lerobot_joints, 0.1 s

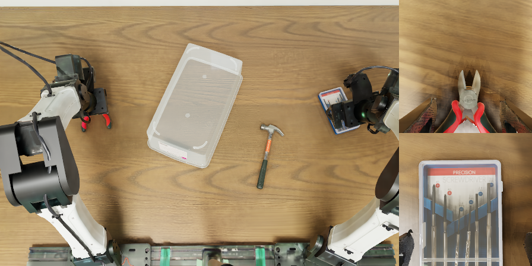R joints -24 110 64 -23 -18 -39, 394 -379 30, 44 13 -89, 29 -96 0, 92. L joints 10 113 69 -26 1 2, 412 330 17, 32 4 -95, 15 -99 1, 52. Camera 26 35 898, 32 -1 -95, -1 -100 0
{"right_j1.pos": -24.3, "right_j2.pos": 109.9, "right_j3.pos": 64.4, "right_j4.pos": -22.6, "right_j5.pos": -18.1, "right_j6.pos": -38.8, "right_grip.pos": 98, "left_j1.pos": 10.0, "left_j2.pos": 113.5, "left_j3.pos": 69.0, "left_j4.pos": -25.6, "left_j5.pos": 1.4, "left_j6.pos": 2.3, "left_grip.pos": 56}

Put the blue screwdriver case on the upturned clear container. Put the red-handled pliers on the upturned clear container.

{"right_j1.pos": -24.4, "right_j2.pos": 110.2, "right_j3.pos": 64.1, "right_j4.pos": -22.6, "right_j5.pos": -18.3, "right_j6.pos": -39.2, "right_grip.pos": 100, "left_j1.pos": 10.0, "left_j2.pos": 113.5, "left_j3.pos": 69.0, "left_j4.pos": -25.6, "left_j5.pos": 1.4, "left_j6.pos": 2.3, "left_grip.pos": 55}
